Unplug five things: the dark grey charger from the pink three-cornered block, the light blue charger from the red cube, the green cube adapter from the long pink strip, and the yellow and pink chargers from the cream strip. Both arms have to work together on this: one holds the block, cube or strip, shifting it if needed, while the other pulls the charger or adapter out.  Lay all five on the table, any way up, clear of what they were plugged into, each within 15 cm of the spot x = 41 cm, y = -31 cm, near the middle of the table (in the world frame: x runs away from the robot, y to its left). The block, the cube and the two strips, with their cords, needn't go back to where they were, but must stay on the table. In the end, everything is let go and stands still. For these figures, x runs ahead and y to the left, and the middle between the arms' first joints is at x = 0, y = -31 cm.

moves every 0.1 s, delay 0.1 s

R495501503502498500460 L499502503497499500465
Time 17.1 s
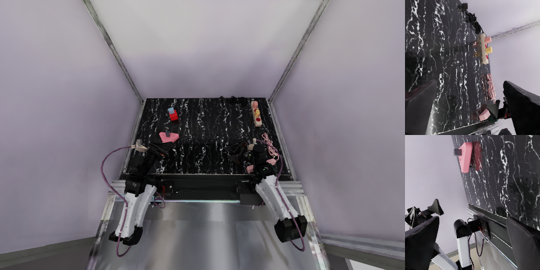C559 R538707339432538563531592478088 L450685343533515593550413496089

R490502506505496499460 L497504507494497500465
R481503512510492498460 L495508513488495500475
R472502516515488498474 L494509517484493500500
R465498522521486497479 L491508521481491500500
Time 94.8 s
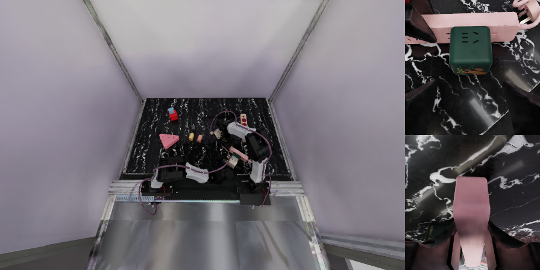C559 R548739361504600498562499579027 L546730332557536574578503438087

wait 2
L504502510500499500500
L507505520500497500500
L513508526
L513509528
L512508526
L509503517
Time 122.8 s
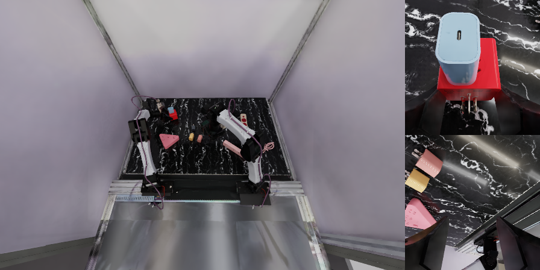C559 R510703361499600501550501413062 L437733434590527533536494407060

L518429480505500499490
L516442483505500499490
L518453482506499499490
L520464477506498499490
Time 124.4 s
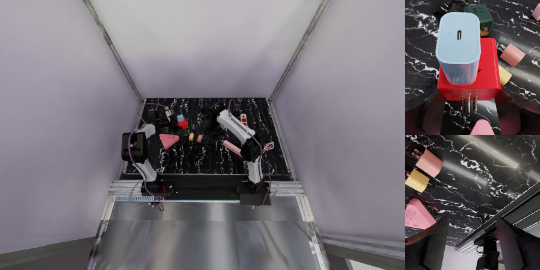C559 R510703361499600501550501413062 L462713398589529536540491409060

L522483475509496499490
L518482481509496499490
L520480482510497499490
L520481482510495499490
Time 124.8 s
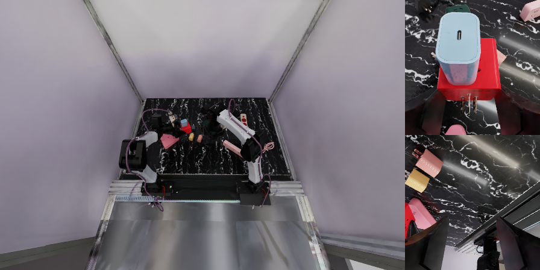C559 R510703361499600501550501413062 L469713387588530537541492409060

L523484476509495499490
L519483482509496499490
L519485484509495498490
L518489485509494498490
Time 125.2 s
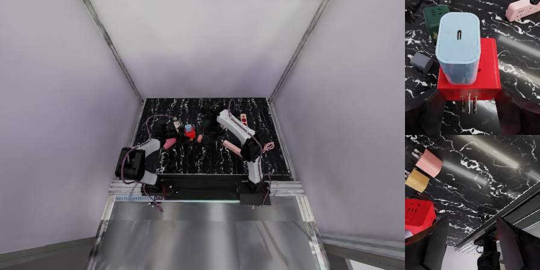C559 R510703361499600501550501413062 L476713377587531538542493410060

L521495478508493498490
L518491486509495497490
L516493490510494497490
L515497494511493496490
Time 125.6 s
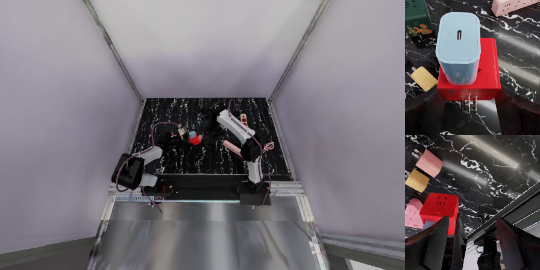C559 R510703361499600501550501413062 L483717367586533539543493410060

L515502492510493496490
L516507492510495496490
L513509499511494495490
L509503507512494494490
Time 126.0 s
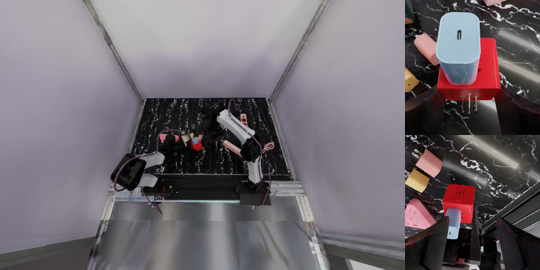C559 R510703361499600501550501413062 L487725359585535540545493411060

R493503500 L507506509511494494490
R485506500 L508502512513495493490
R472513500 L508500514514496492490
R460517500 L506500513513497492490
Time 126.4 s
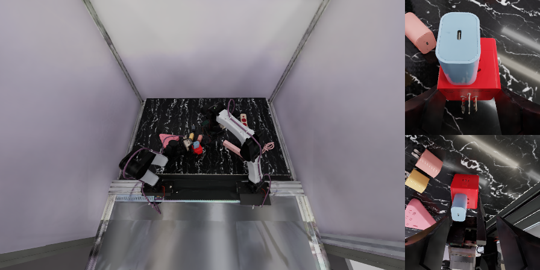C559 R509704361500600500550501413062 L488735357583536542547494412060

R466514499 L503494512511497493490
R467516501 L501496509507497495490
R470517502502502502500 L500499506505497496490
R472514504502502502500 L500499505504497497490
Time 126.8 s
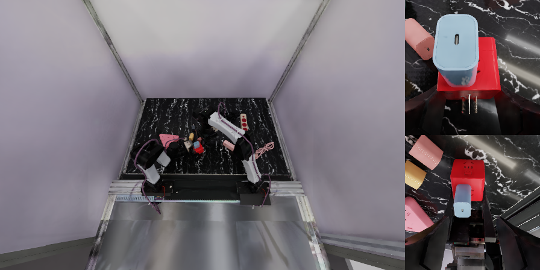C559 R499710360501600499551499414062 L489737359585529545547498412060

R477520503 L499499504503497498490
R483520502501501501500 L497499502501497499490
R488520502 L497500502501497499490
R493517500 L497499502501497499490
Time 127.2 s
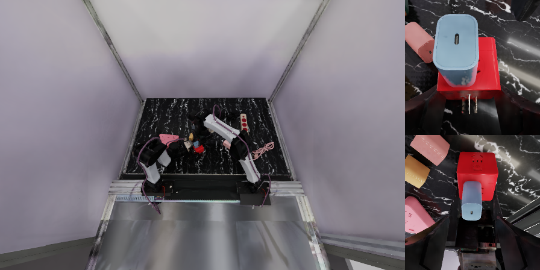C559 R493715361499600500551501414062 L490737360585527545547500412060

R496520498499501498500 L497499502501497499490
R497520497 L498499502
R498519497 L499500502
R499519497498500498500 L499499501
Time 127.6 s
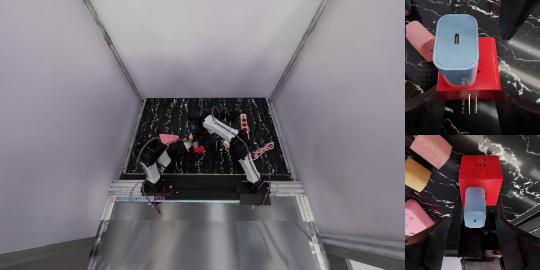C559 R492719362499600500550501414062 L489737360584527547549500413060

R498516498 L500499501
R498515498
R499516497499500498500
R500516496
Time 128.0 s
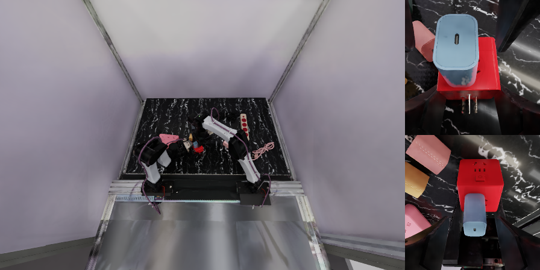C559 R492722362500600500550500414062 L489737360584526548549500413060

R500513496
R500511496
R500508497
R500508496
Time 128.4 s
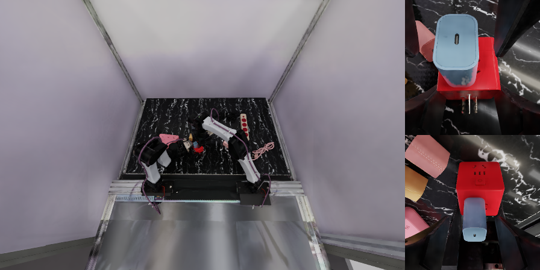C559 R492723362500600500550500414062 L489737360584526548549500413060

R500508496
R501508496
R500507496
R501505498
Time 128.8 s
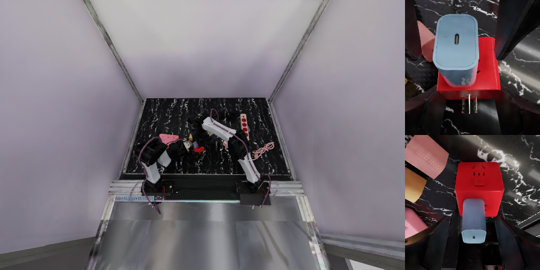C559 R491724361500600499550499414062 L489737360584526548549500413060

R500502500
hold
hold
hold
R501500501500500499460 L497508496496500502490
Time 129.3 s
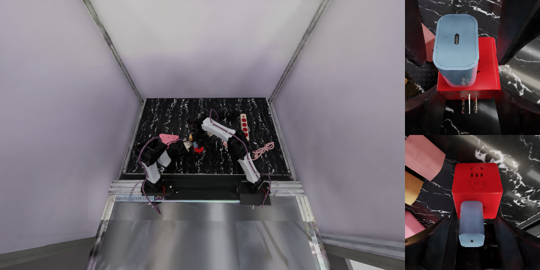C559 R491725361501600499550498414062 L489737360584526548549500413060

R500500501500499499460 L495516491493500504490
R500500501500499499460 L492524487489500506490
R501498501500499499473 L489532482486500508490
R501499501500499499473 L487539478482500510490
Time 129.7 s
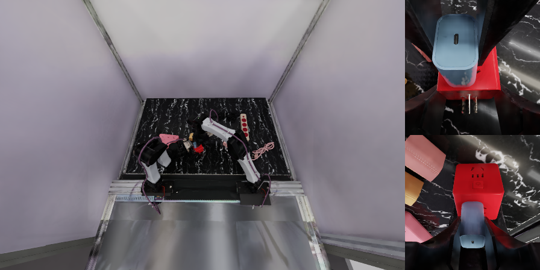C559 R491726361501600499550498413027 L489737360584526548549500413060

R501499501500499500473 L485547474479500512490
R501493501 L485545474480500511490
R501487501 L485545475480500511490
R501480501 L485545475480500511490
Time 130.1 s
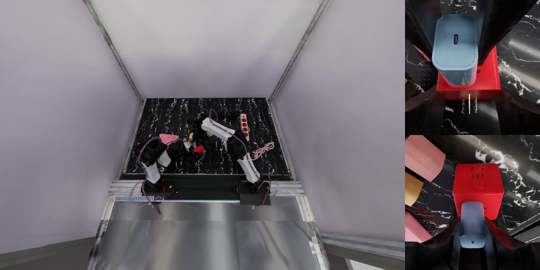C559 R491726361502600498550497414027 L489737360584526548549500413060

R501473501 L485545475480500511490
R501466501 L485545474480500511490
R501460500503499503490 L485545474480500511490
R501457500503499504490 L486544474480500511490
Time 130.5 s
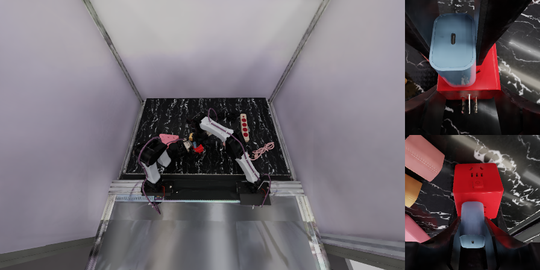C559 R491725361505600496550494414027 L489737360584526548549500413060

R501455500504499505490 L485545474480500511490
R502465500503500505490 L488535480484500509490
R503475499502500503490 L491528485488500507490
R503480499502500503490 L493522488490500505490
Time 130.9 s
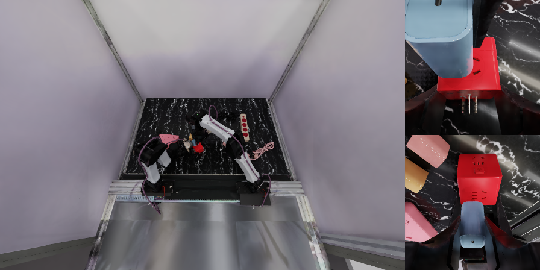C559 R491719361504600497551496414027 L489737360584526548549500413060

R501480500503500504490 L493522488491500505490
R500481501503500504490 L494519491492500504490
R500481501503500505490 L496515492494500503490
R500482501503500504490 L496513494495500503490
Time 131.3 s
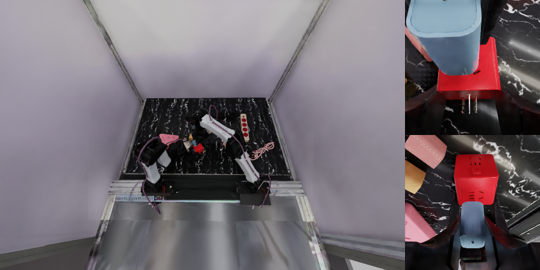C559 R491718361504600497551495414027 L489737360584526548549500413060

R500483501503500504490 L497510495496500502490
R500490501502500503490 L498508497497500501490
L499506499498500501490
R500505501 L500503500500500500490
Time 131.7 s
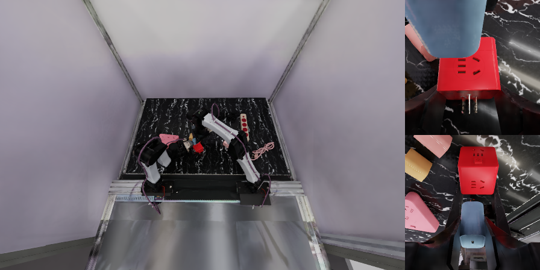C559 R491712361500600500551500414027 L489737360584526548549500413060

R499508500 L500501501
R499508500
R499507500
R500506500
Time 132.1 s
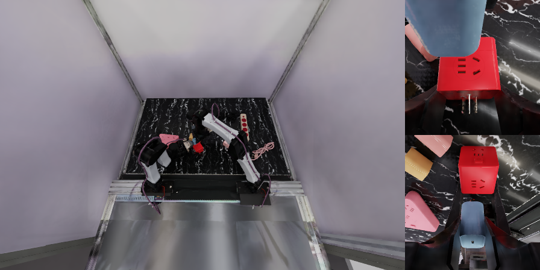C559 R491712361500600501551501414027 L489737360584526548549500413060

R500505500
R500504499
R499503499
R499502499
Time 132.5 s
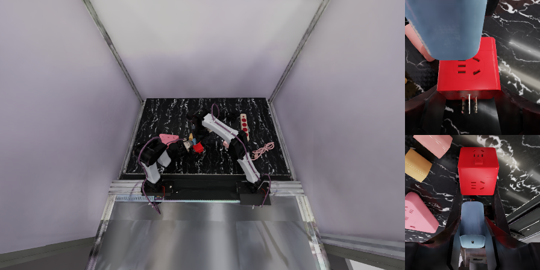C559 R491713361500600500551500414027 L489737360584526548549500413060

R500502500
R500502500
R500502500
R500502500
R500502500
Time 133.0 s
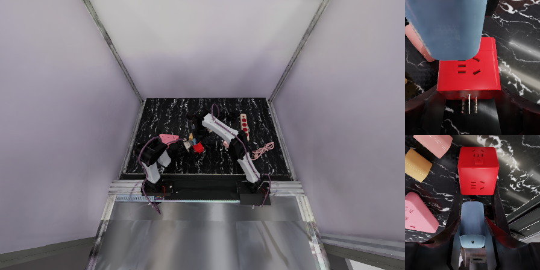C559 R491713361500600500551500414027 L489737360584526548549500413060

R500502500
hold
hold
hold
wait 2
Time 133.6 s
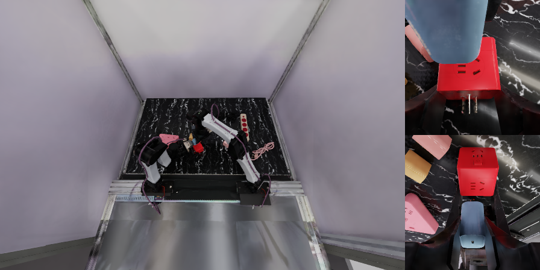C559 R491713361501600500551500414027 L489737360584526548549500413060

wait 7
R502498503502498499490
R505496506505496499490
R510498511509492497490
R514499516514489495490
R520500522519485492490
R523495527523483492490
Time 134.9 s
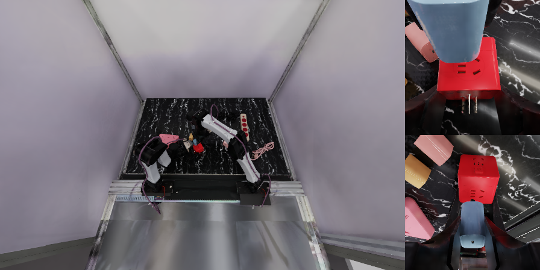C559 R493717362505600503557500418027 L489737360584526548549500413060

R523489531526481492490
R523487534528480492490
R522488537528480492490
R522491538528480491490
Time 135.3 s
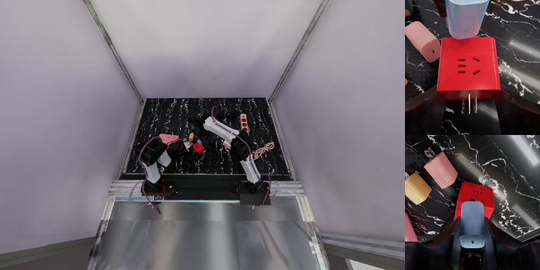C559 R500720366513597519571505430027 L489737360584526548549500413060

R521492540528480491490
R520491540529480491490
R519489541530480491490
R518487542530480491490
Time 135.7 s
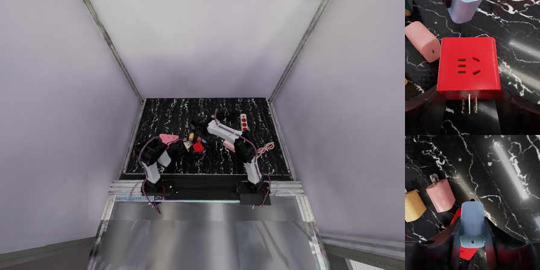C559 R508725373516591538584507447027 L489737360584526548549500413060

R517486544531481491490
R516486544531481492490
R516486544531481492490
R515485544532481492490
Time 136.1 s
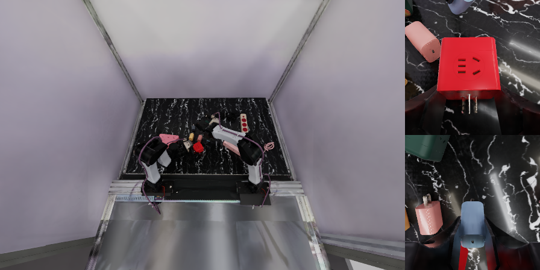C559 R515730379515581556594505466027 L489737360584526548549500413060

R512483545532482493490
R510481544532483494490
R507480542530485495490
R505478539528487497490
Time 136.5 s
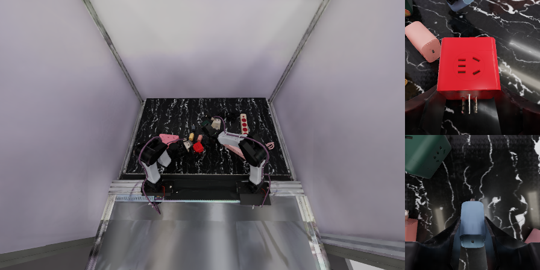C559 R522736386510569571599500486027 L489737360584526548549500413060

R501474533524491499490
R501478526519494500490
R500482521516496500490
R500486518514497501490
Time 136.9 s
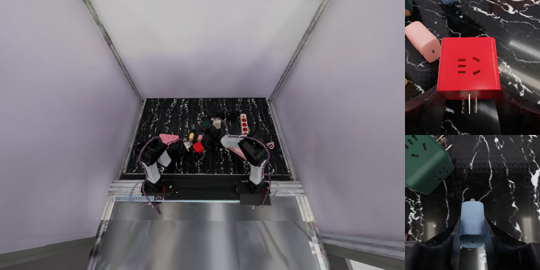C559 R524736392504558581600497497027 L489737360584526548549500413060

R500490515513498501490
R500492513510499502490
R499495511509500502490
R499496510508500502490
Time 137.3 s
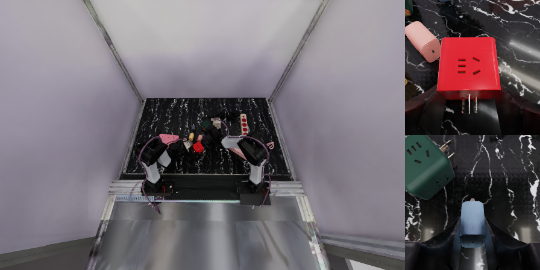C559 R524736394502554584600495500027 L489737360584526548549500413060

R499498508507501503490
R500498507506501502490
R501498506505501502490
R502498504504501501490
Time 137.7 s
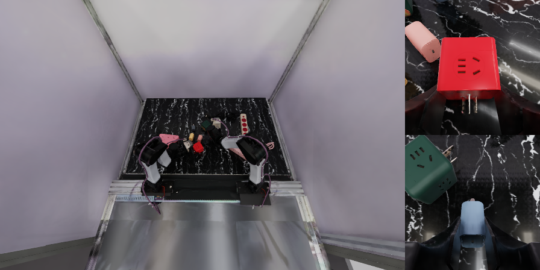C559 R523736395501551586600497501027 L489737360584526548549500413060

R502498504503501501490
R502498503503501501490
R502498503503501501490
R502498503503501501490
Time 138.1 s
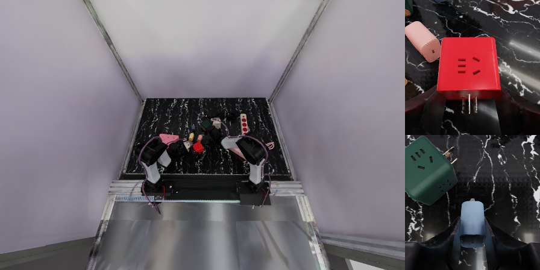C559 R523736395501550587600497501027 L489737360584526548549500413060

R502498503
R502498502
R501498501
hold
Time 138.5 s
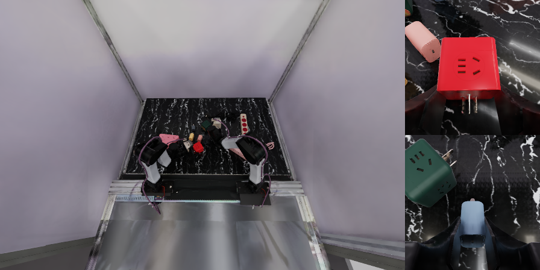C559 R524736396501549587600498500027 L489737360584526548549500413060

hold
hold
hold
hold
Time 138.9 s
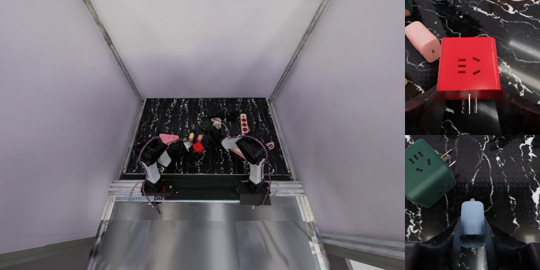C559 R524736396501548587600498500027 L489737360584526548549500413060

hold
hold
R499499500500500500528 L500501499500500500528
R500499501500500500528 L500501499500500500528
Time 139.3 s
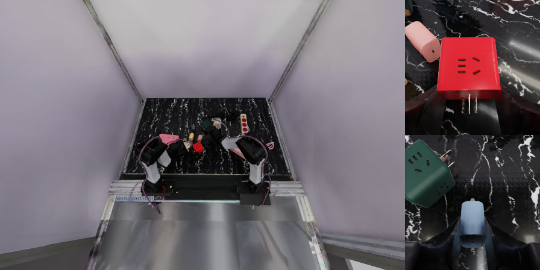C559 R524736396501548588600498500027 L489737360584526548549500413060

R500499501500500500526 L500501500500500500527
L501494503503499498500
L502490505505499497500
L502490505505499497500
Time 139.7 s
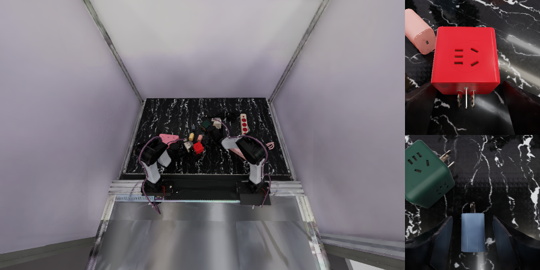C559 R524736396502548588600498499054 L489740359584530546549497413087

L501490505505499497500
R499493498 L498485503504499497500
R499486496 L494480500504499498500
R499473492 L488472495
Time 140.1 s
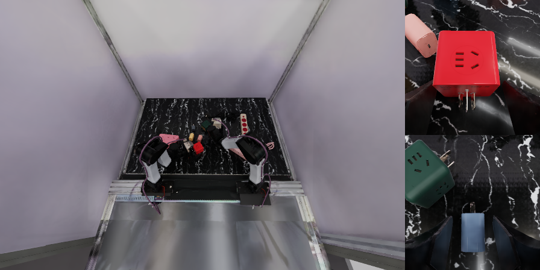C559 R524736396502549587600497499054 L489739359584528547549499413087

R500460490 L483464493
R498448488 L479464491
R496444487502500502500 L477472486496501502500
R494453488 L479489484493501505500
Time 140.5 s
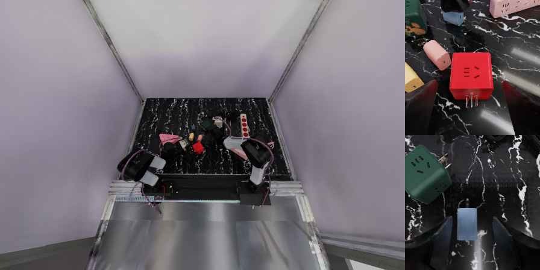C559 R526728393503549587600496499054 L485723359585519550550503414087

R495463490 L482501484491502506500
R497477492 L489512487490502506500
R497486494 L493515492491501506500
R496489496 L496510496494501504500
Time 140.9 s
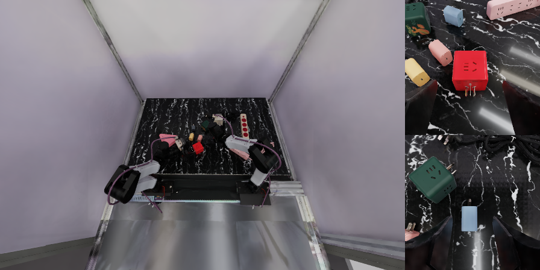C559 R526720391503549587600495500054 L481719355585522549550501413087

R494487498502500503500 L497504499498501503500
R494485500502500504500 L498499501
R493485500503500504500 L498497502
R494486500502500504500 L498495503
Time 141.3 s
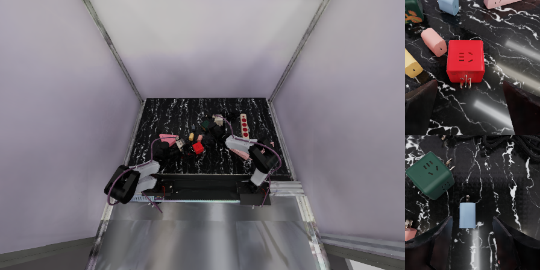C559 R526720390503550587600494500054 L480722354584526547549498413087

R495488501502500503500 L499494504
R497493501 L500495503
L501498501
R501503500
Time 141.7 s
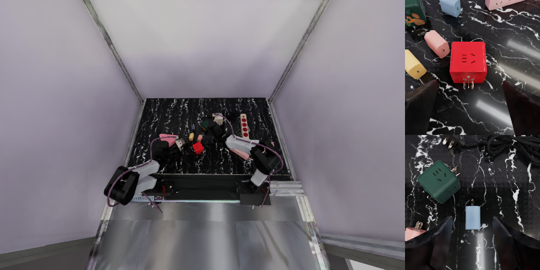C559 R524716391501548588600498499054 L480721355584526547549500413087

R501503500
R501502500
R501502500
R501502500
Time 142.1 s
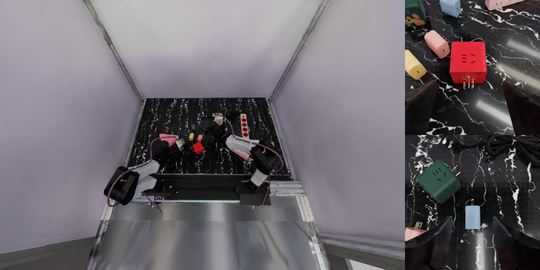C559 R524716390502548588600498499054 L480721355584526547549500413087

R501502500
hold
hold
hold
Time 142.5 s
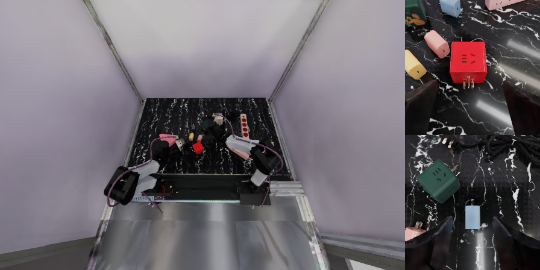C559 R524716390502548588600498499054 L480721355584526547549500413087

hold
hold
hold
hold
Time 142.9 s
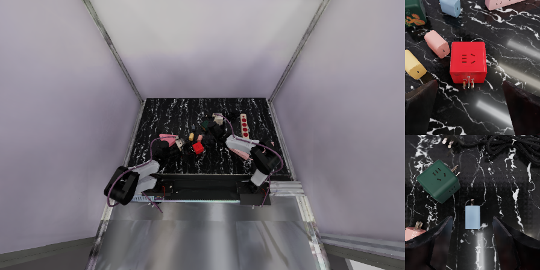C559 R524716390502548588600498499054 L480721355584526547549500413087

hold
hold
hold
hold
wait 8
done
